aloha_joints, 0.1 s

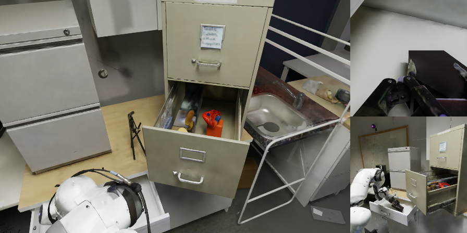R joints 21 39 7 -109 -61 111 -38, 560 94 -79, 18 -77 -61, -96 -28 7, 54. Camera -53 4 929, 75 -23 -63, -30 -95 -1
[0.374, 0.675, 0.119, -1.905, -1.070, 1.931, -0.671, 0.62]

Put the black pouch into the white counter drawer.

[0.379, 0.708, 0.115, -1.872, -1.071, 1.924, -0.661, 0.95]
